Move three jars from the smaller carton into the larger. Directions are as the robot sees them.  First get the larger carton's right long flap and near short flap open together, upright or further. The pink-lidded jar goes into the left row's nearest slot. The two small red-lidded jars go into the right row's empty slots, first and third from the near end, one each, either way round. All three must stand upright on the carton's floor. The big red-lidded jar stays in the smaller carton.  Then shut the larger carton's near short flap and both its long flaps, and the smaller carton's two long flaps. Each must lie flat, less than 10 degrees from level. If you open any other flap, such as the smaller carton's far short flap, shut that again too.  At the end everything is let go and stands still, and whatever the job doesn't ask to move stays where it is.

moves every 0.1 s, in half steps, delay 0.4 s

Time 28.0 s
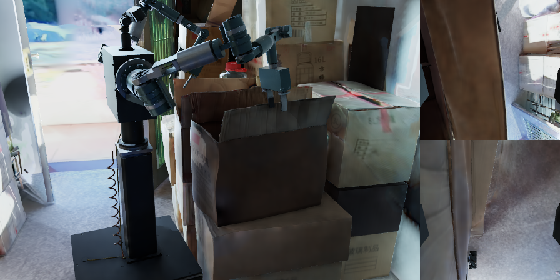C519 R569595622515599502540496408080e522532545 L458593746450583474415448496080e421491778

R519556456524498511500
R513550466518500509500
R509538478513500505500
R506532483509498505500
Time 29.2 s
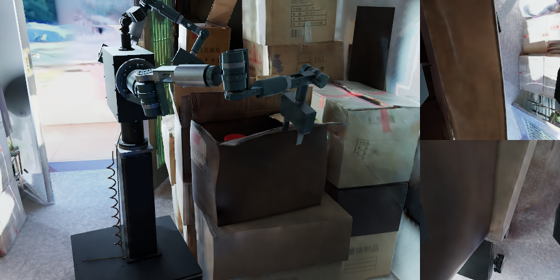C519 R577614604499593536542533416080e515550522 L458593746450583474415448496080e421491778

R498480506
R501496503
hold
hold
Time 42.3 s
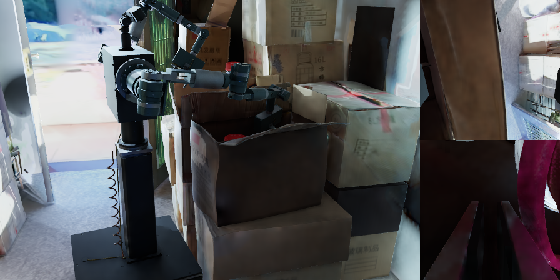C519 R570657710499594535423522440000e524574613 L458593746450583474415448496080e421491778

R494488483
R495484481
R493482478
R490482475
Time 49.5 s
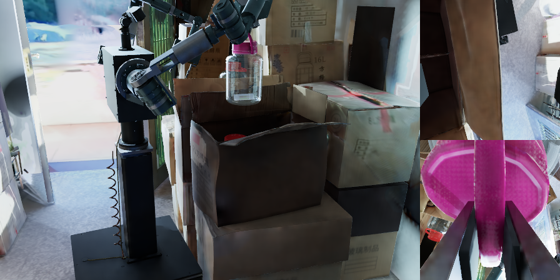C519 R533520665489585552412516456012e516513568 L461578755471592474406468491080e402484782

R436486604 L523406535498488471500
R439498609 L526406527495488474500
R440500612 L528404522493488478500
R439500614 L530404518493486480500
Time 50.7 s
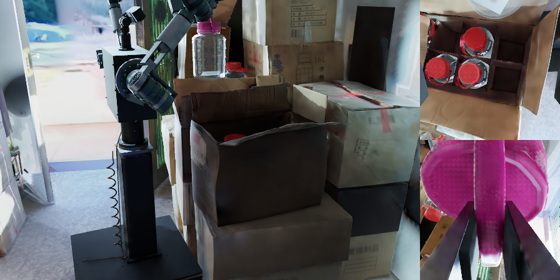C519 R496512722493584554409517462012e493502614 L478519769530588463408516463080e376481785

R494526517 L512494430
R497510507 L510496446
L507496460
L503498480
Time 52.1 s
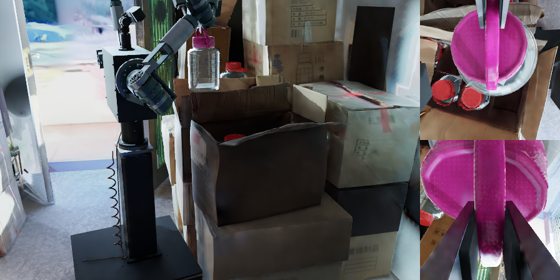C519 R492527731493584553409517462012e495507618 L484514745532587463409517462073e380478773

L512534481500500500488
L509526487499500502492
L505512493500500500460
L501504498502500501460
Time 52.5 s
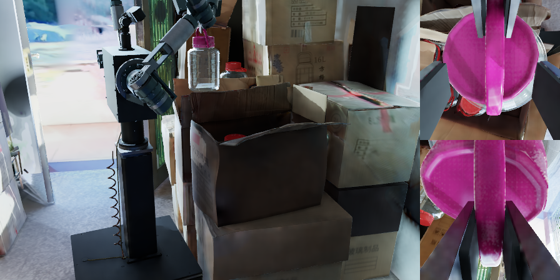C519 R492527731493584553409517462012e495507618 L488522740533587463410518461049e380478772

L500500500500500500481
L502500501500500500489
L500500500500500500489
L500502500500500500488
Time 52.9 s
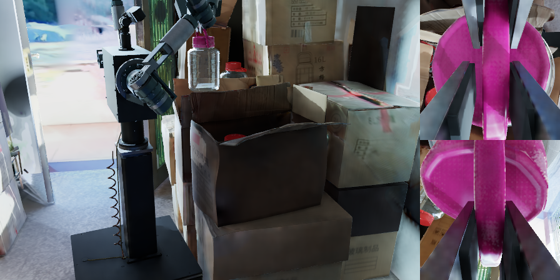C519 R492527731493584553409517462012e495507618 L489527738532587463409517462012e382478771

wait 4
R500500500500500500531
R500500500500500500531
R503500499500500500516
L501494498
L501496498
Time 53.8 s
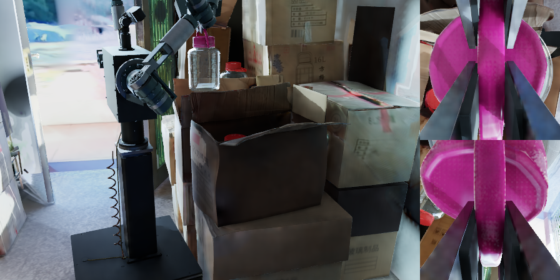C519 R492526732493584554409517462019e495507618 L489527738532587463409517462012e382478771

hold
R501488492
R502474484
R506454468500500500514
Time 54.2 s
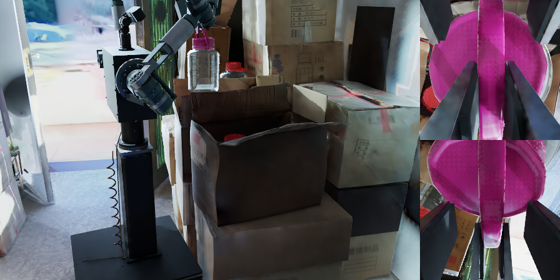C519 R492525732493583555409517462042e495506618 L489528738531588464409516462012e382478771

R509440454499500497514
R531470448496496494509 L496502509
R549508444492490493506 L493504519499502502490
R566542440487488489520 L484508541499506504490
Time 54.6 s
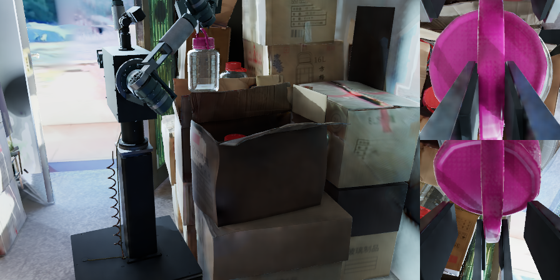C519 R493520728493584554409517462053e495505616 L489528738531588464409516462012e382478771

R575562439484484485518 L478512558499508504490
R578570436482484485500 L471514577498510506490
R581570435484484485500 L465518591497512507490
R582570433483484487500 L465520596497512507490
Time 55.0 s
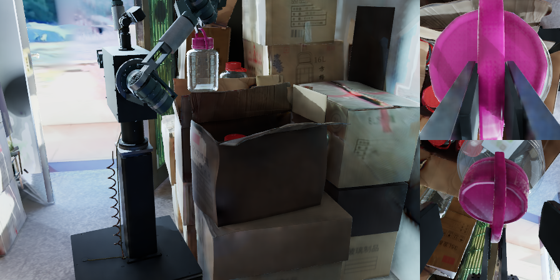C519 R502520716495587549413520455076e498504610 L487529742529588462408515464012e381479775

R582572433483484487500 L463522595497514507490
R581572435484484485500 L468540582496512505490
R581572435482484485500 L473558569496508505490
R581572435482484487500 L482572542499506504490
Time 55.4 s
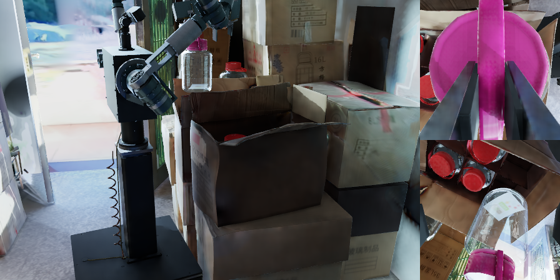C519 R519535701500593536423523441080e507508601 L480533761521589459404510472012e380482787

R578574436482484487500 L491584522
R578580442482484485500 L493588508
R576586448482482485500 L497588501
R572594457480480484500 L497588497
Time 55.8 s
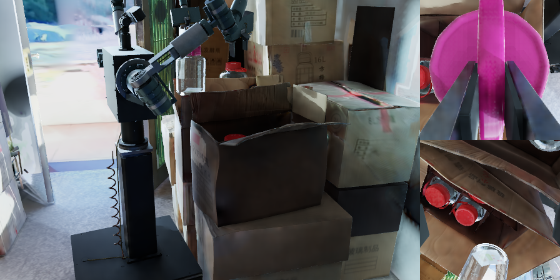C519 R535549689506596526433523430080e514512594 L474542775515589457403507479012e379486797

R569598466479480483500 L496588499
R562604479479480483500 L494588498
R558610488480480484500 L497586497
R553614497480480484500 L497586497
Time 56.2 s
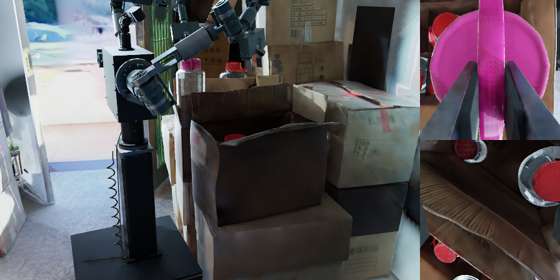C519 R554569676517598512448519417080e520519588 L474564777515589457402507479012e378490804

R549614502479480483500 L496586499
R545616505479480483500 L494586498
R547618505480482484500 L497588497
R540608502487488491500 L495588496
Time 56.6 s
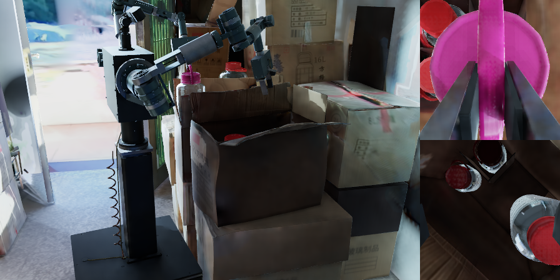C519 R568593673530595501463512408080e523526591 L474583777515589457402507480012e380494810

R533602498491492495500 L494588498
R532598495495494496500 L496588499
R530594494496498499500 L495588496
R531594493 L495588496e534546534
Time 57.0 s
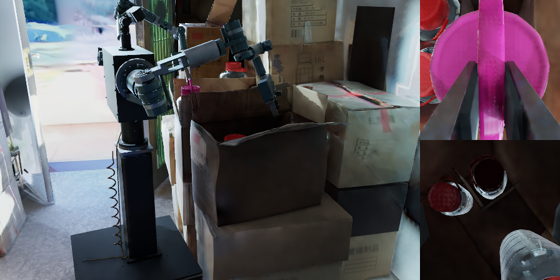C519 R578617674541591493477503403080e526537598 L473602777515589457402507480012e386499815

R531596493 L495588496e536552535
R529592492 L495578496
R526590493 L495570496
R518566492 L495552496
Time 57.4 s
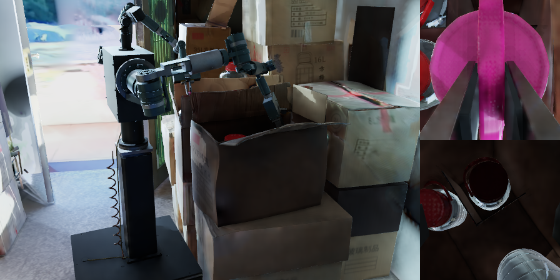C519 R585637674543590491479501402080e528548602 L473621778515589457402507480012e393506821

R510542495 L495536496
R505518498 L497528497
R501506498 L496528499
R500502500 L496522499e503524514
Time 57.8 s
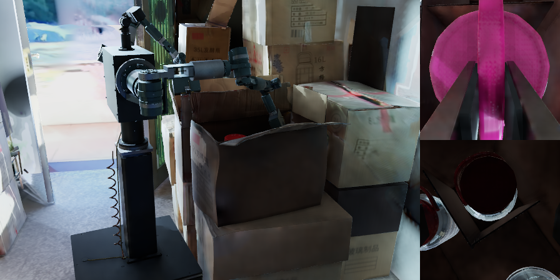C519 R591655672543590491479500402080e529559604 L473635777515589457402507479012e399514826

L497516497e501522513
L500506496
L497502497
hold
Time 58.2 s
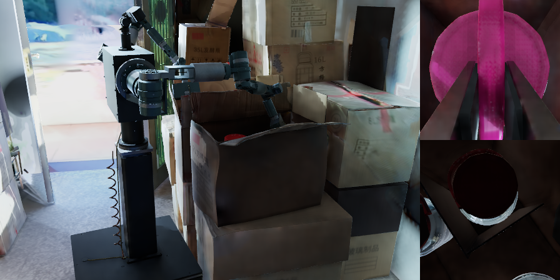C519 R592657672543590491479500402080e528561605 L473641778515589457402507480012e401518828

hold
R502516501 L498502499499500502514
R503532503 L498500499499500502514
R503554503 L512502502500500500506
R502570505500498500500 L528502506
R500568504 L546506509
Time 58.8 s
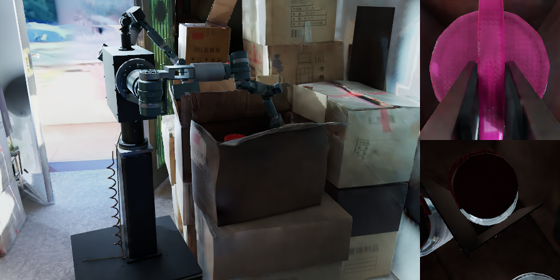C519 R592658672543590491479500402080e528562606 L473641777515589456402507479016e401520829

R501560503 L561510513
R502550501 L561522513
R503544499 L558534510
R508526497 L540532507e539536498
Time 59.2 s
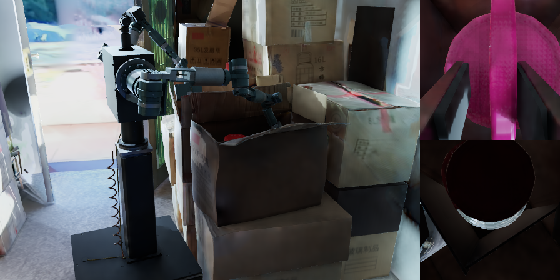C519 R594671673544590492480501402080e526571609 L479641778516588456402507479026e405522828

R512512496 L522528504
R513504499 L510516502
R511500498 L500506500
R505500498499500502478
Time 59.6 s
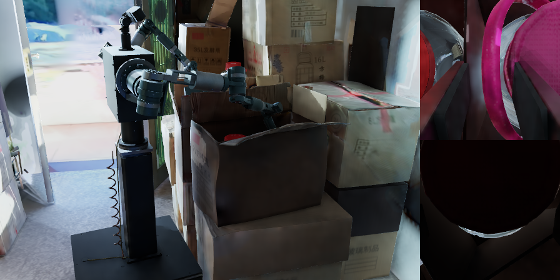C519 R595680672543590491480500402080e524577612 L492646781516589456402508480026e414527827

R500500500500500500478
R500500500500500500480
R501500498500500500480
R499502502500500500480
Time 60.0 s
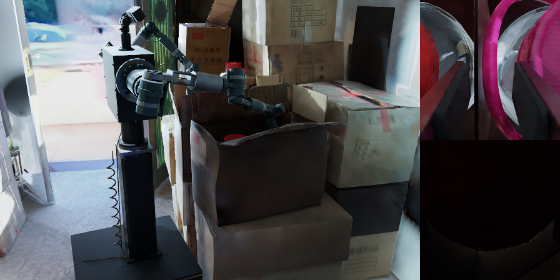C519 R597680672543590491480500402079e523579613 L493648781516588456402507479026e416529827

hold
hold
hold
hold
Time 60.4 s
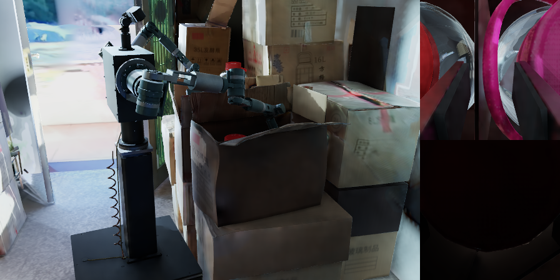C519 R597680672543590491480500402079e523579614 L493648781516588456402507479026e416529827

R500488500 L498486506
R500474500 L496474511
R500458500 L493450523500500500510
R502444501 L491430535500500500510
R502422501 L494418528502498501510
R499406502 L495414518506496502508
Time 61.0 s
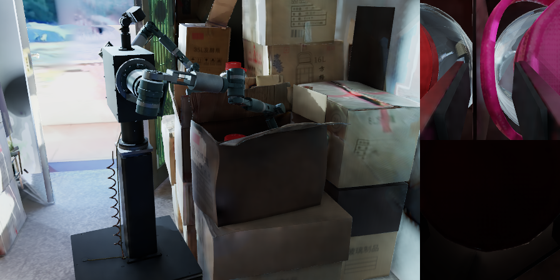C519 R596679673542590491481499402079e524576613 L493646782516588456402507480026e414527827

R499394504 L500408506510496502509
R498388506 L500408496509494504507
R498386506501498498490 L501410492509494504509
R496388505 L502408490511494504508
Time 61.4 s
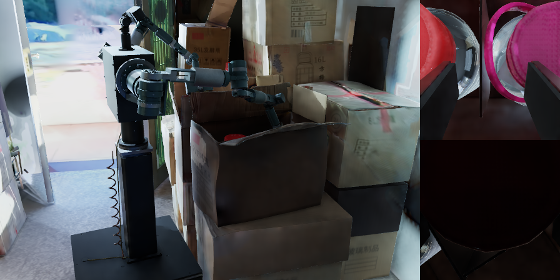C519 R595666672542590491481499402079e526569609 L491632787515589457403505478042e408520826

R486386503501488496490 L500410489510494506525
R477384504500478494490 L500410489511494504523
R464382503501464492490 L502410490511494504505
R451382505504452491490e500428410 L502410490509494504500
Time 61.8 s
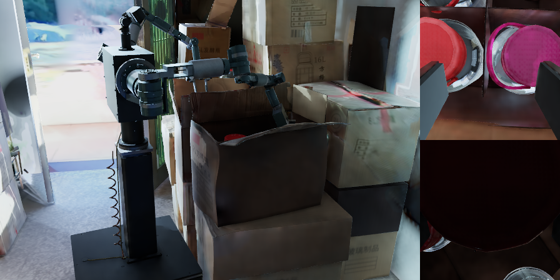C519 R594640673542590491481499402079e528552603 L490610786512593464403503474056e404506816

R449382500504450489490e495436406 L501414492509494504500
R446384501504448489490 L499414491511494504500
R444382500502448490490 L501440492507496503500
R444382500504448491490 L501462496504498501500
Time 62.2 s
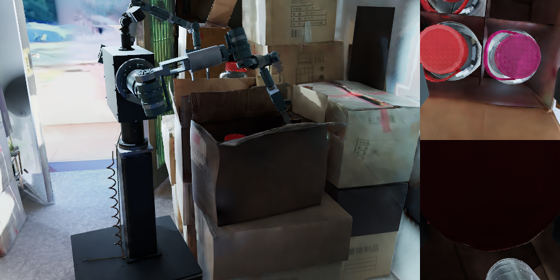C519 R585615674548588504508500400079e527537591 L489591783510595472405500469079e401495806

R442382499505448491490 L501482498e501490481
R441384497505450493490 Le502494488
R442384495504450495490
R442384495504450495490
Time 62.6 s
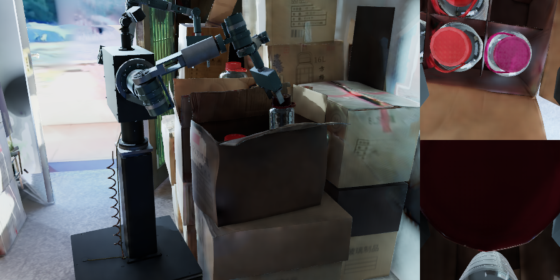C519 R572591675547584526548500412079e525526572 L489577782508597477406499466079e400490798

R440384494503450497490
R438386493503450497490
R433392508505450498490
R427396523506448500490
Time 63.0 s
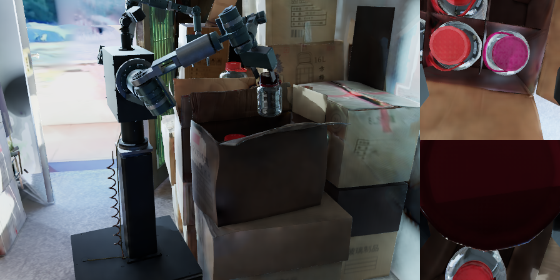C519 R558567674535582545579500438078e521522559 L489576781508597477406499466079e400489796

R427422556506450500490
R425446585509452499490
R429474601508458501490
R434492612506464500490
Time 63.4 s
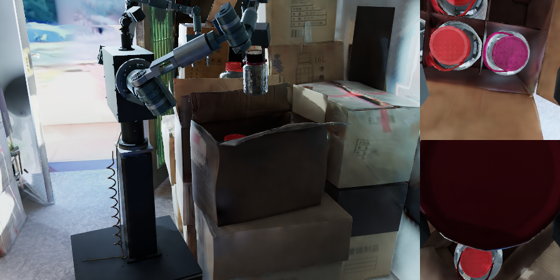C519 R543544675515581557597500474078e521521559 L489576781508597477406499466079e400489796

R435498614506466500490
R435500614506468502490
R435502612506468502490
R436504610508468501490
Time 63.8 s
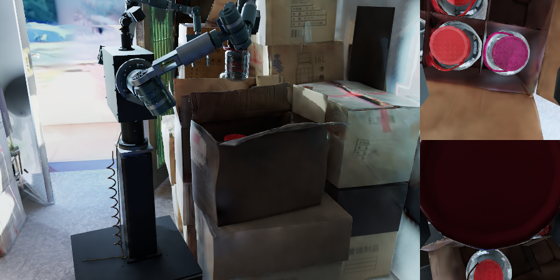C519 R530537692498578563600501503078e522521573 L489576781508597477406499466079e400489796

R440528599507472503490 L504494489
R451550584506478502490 L507488477
R466576555504486501490 L513478460500496500500
R477590532503494503490 L517470444500494500500
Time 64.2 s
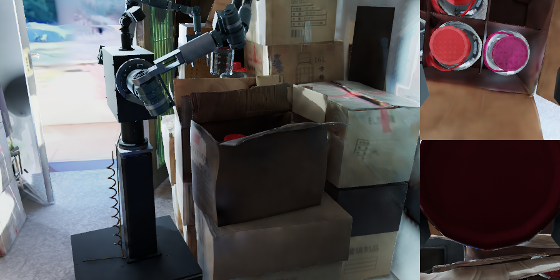C519 R517537717481575564596500528078e521524596 L489576781508597477406499466079e400489796

R487598518503498503490 L519466439
R491598512 L519466439502496501500
R491594507504500501490 L519468439502494501500
R493586508 L521468440
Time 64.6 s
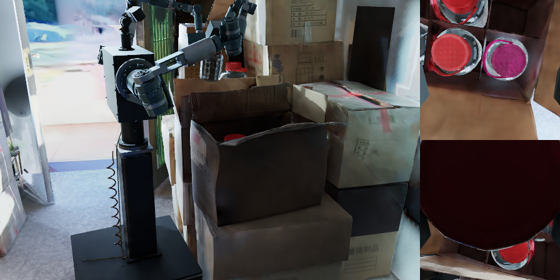C519 R507552733471571564591500542078e521534609 L492572773508597477407499464079e402487791

R496560505 L521468440501496498500
R497536503501500503490 L519468439501494498500
R499514502 L513476456
L510484469
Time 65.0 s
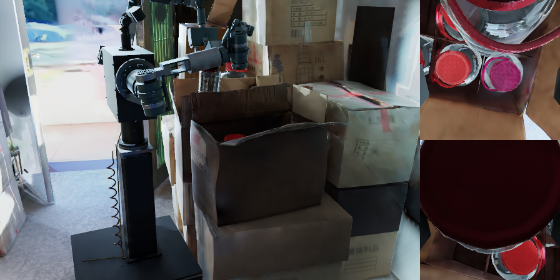C519 R505572735470570565591499542078e525544606 L496564760509597478408499461079e405485782

L506494485
L503498497
hold
hold
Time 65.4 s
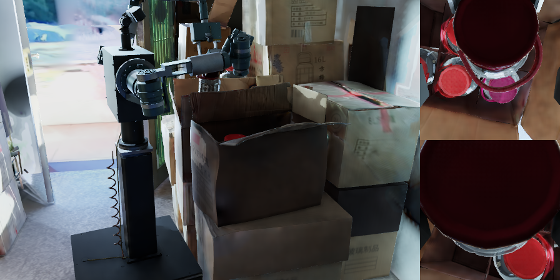C519 R505577735470569566591500542078e527548605 L500559750510597478409500458079e407484775

hold
R499498502493500497490 L497512501
R499496502485500494490 L495524502500498500500
R499494502484500492490 L490538503
R497494503484500492490 L490550503499498502500
R499496504491500495490 L491548501
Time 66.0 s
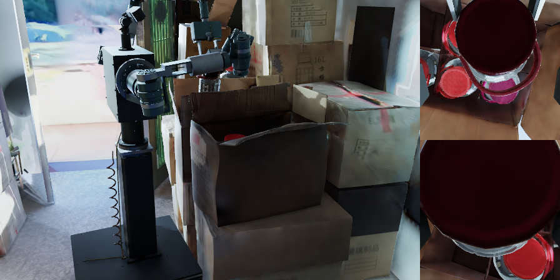C519 R506577735470571564591500542078e526547607 L500559749510597478409500459079e407484774

R495498502 L494542500
L498538499
L499536497
L500524494
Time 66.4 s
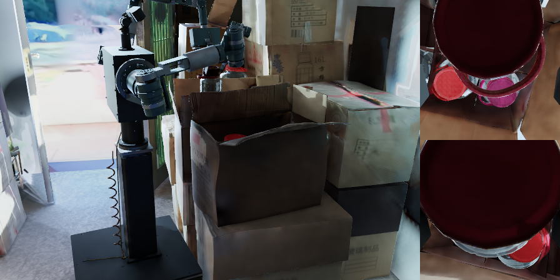C519 R505576736474578556591500542078e522541612 L498568749510597478409500458079e407484776

L504514491
L504508489
L504504491
L502500494500500500478
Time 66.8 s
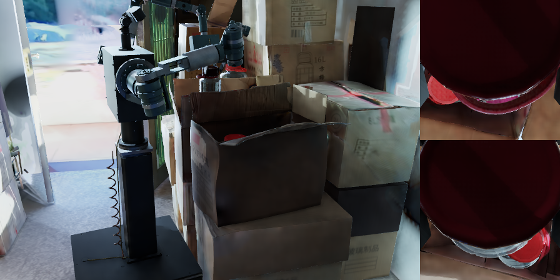C519 R504576736474579556591500542078e521541613 L498575749510597478410499457079e408485776

L501500498500500500478
L501500498500500500480
L501500498500500500480
L500500500500500500480
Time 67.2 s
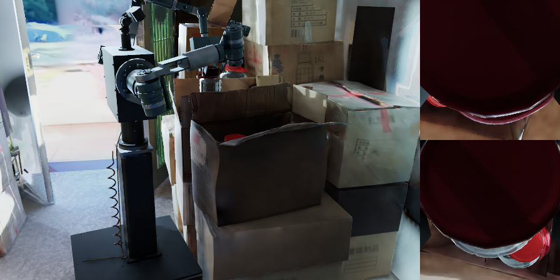C519 R505576736474579556591500542078e521541613 L499577748510597478410499457078e409485776

hold
hold
hold
hold
R500500500500500500514
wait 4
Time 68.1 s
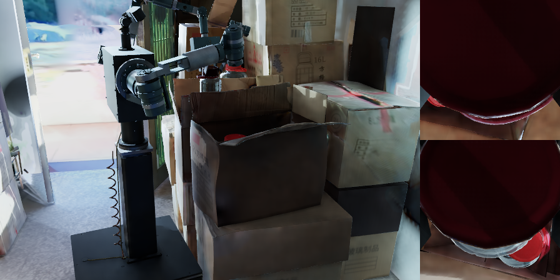C519 R505576736474579556591500542080e521541613 L499577747510597479410499457078e410485776

hold
R505488491
R509476482
R517454466
R524436454
R526430448 L513502501500494500490
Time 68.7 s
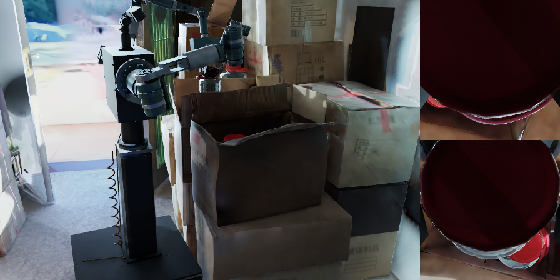C519 R505574735474578557591500542081e522540612 L499577747509597479410499457078e410485776

R532432446500502500500 L523504500500490500490
R547456434500516500500 L551508502499478497490
R561478425501526498500 L574510503499468497490
R576504414498536499500 L597516505499460497490
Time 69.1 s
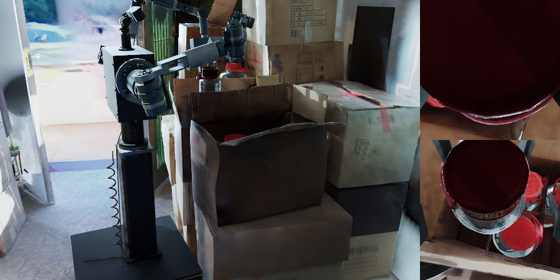C519 R509562726474578557591501541081e523535604 L500577747509597479410499456078e412486774

R585522406497544501500 L609520506499452497490
R589528403498544499500 L615522508499450497490
R588528405498546499500 L616522506499452497490
R588536410498548499500 L616524506499452497490
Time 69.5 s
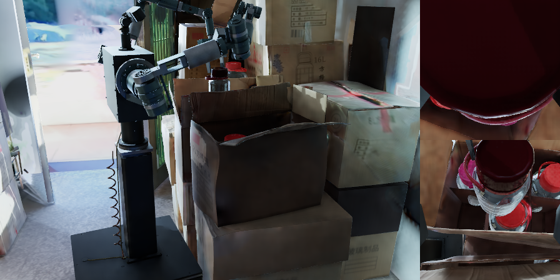C519 R521556711484578560597501524081e526532588 L515579748516597480423500436078e420489769

R589544414498548499500 L614524505499452497490
R585564430497550501500 L599546504499460497490
R581582445496552500500 L585568503501466498490
R570598473496548500500 L552588499500480500490
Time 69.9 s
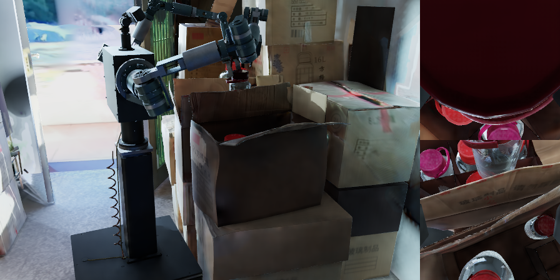C519 R541564691507579561599502487081e527531567 L541583749525596487454500411078e437501759

R557612496496546500500 L529598498500492500490
R543618517496540500500 L514600497
R533620532497534501500 L508602497
R529622537497532501500 L503598499
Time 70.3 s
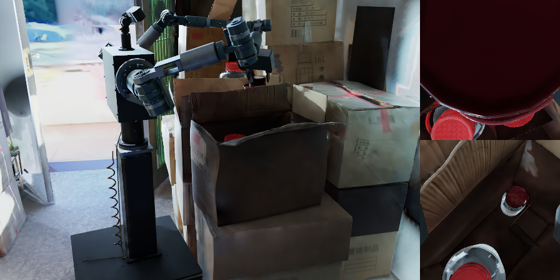C519 R559580680529580552586502449081e526532560 L559595749530595494477501403078e451516753

R529622537496530500500 L501594498
R528612534497522501500 L501592498
R528606534497516501500 L498594499
R529600530497510501500 L497594501
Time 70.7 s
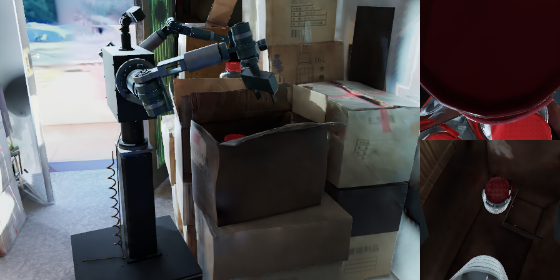C519 R568606685543581540567501426081e529536571 L561617748529595494478500402078e456526752

R530594529499504502500 L497594501
R533594526 L498594499
R534594524 L498592499
R532592523 L498588499
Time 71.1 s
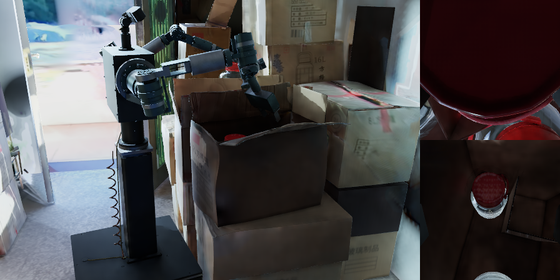C519 R575628692547582533556501417081e531547586 L561637748529595494478500402078e460535753

R532590523 L498586499
R521564517 L498564499
R511542511 L497544501
R507520505 L500532500
